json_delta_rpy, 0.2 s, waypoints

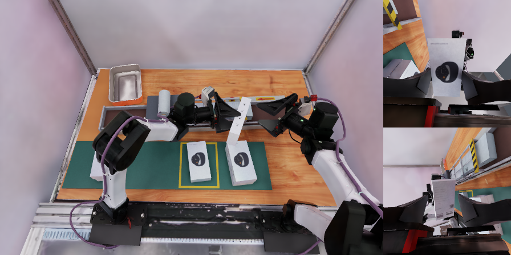R 326 -196 221, 74 62 -25, -11 -26 -96, 85. L 310 -106 202, 18 -98 -2, 2 -1 100, 79. Camera -111 20 855, 50 4 -86, 5 -100 -2

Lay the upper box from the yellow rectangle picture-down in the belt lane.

{"right": {"position": {"x": 5.4, "y": 5.8, "z": 8.3}, "rotation": {"roll": -0.2, "pitch": -0.5, "yaw": -0.1}, "grip": 1.00}, "left": {"position": {"x": 0.1, "y": 0.0, "z": -0.1}, "grip": 0.78}}
